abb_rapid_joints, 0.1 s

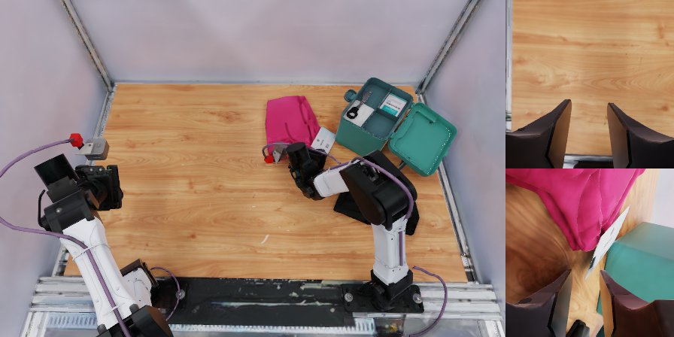R joints 33 117 53 25 36 -57, 434 -173 22, 84 -15 -52, 49 -22 84, 27. L joints 35 47 54 -56 22 24, 203 380 207, 71 3 -70, 3 -100 -1, 37. Camera -170 18 979, 50 2 -87, 2 -100 -1
T_ROB_R: MoveAbsJ [33.0,117.0,52.6,25.0,35.8,-56.6], vmax, fine, tool0;
T_ROB_R: g_MoveTo 27.0;
T_ROB_L: MoveAbsJ [34.7,47.0,53.6,-55.6,22.5,24.3], vmax, fine, tool0;
T_ROB_L: g_MoveTo 36.8;

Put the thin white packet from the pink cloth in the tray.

T_ROB_R: MoveAbsJ [32.8,119.6,52.0,30.1,35.7,-56.7], vmax, fine, tool0;
T_ROB_R: g_MoveTo 26.0;
T_ROB_L: g_MoveTo 37.4;
